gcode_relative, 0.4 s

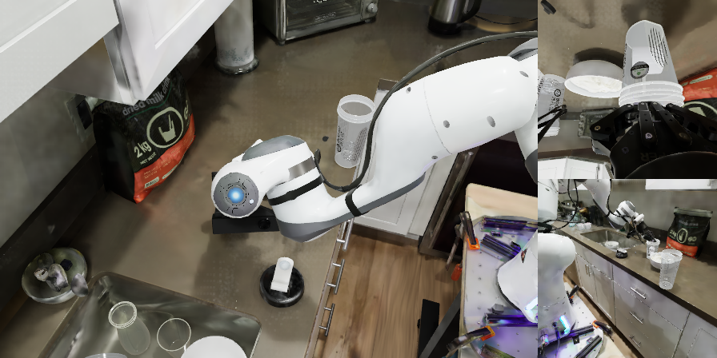R 691 51 121, 28 -71 -65, 93 37 0, 4. Camera 402 688 836, 23 -65 -72, -94 -33 0

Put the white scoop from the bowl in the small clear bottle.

G91 G1 X0.5 Y0.1 Z-0.1 A0.0 B0.0 C0.0 S0.1
